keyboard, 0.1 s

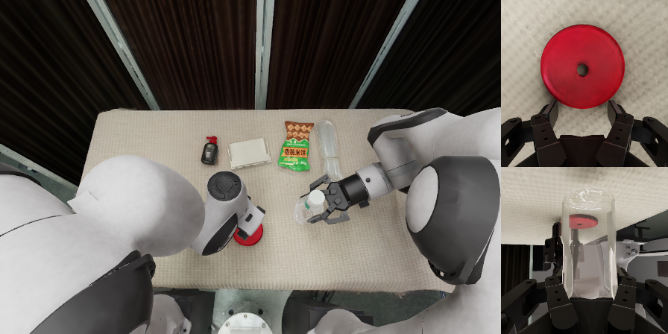R 154 749 194, -89 34 -32, 33 -1 -94, 50. L -56 854 187, 0 100 0, -59 1 -81, 60. Camera 876, -1 92 40, 100 1 0

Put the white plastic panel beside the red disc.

R> x40 L> d1 r8 w11 q3
